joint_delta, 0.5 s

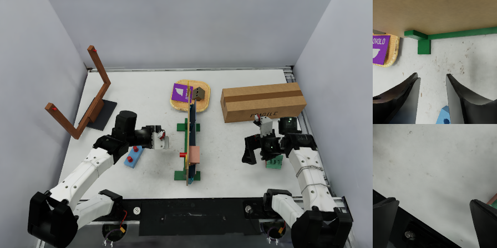R joints -5 57 45 -57 -30 -18, 185 -247 119, 35 46 -81, 40 -86 -32, 89. L joints -23 63 42 -21 37 65, 258 114 162, 32 -79 -53, -85 0 -52, 35. Camera -161 5 959, 51 1 -86, -1 -100 -2

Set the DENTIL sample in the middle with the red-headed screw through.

R414766650422788602501 L520660674065190510501
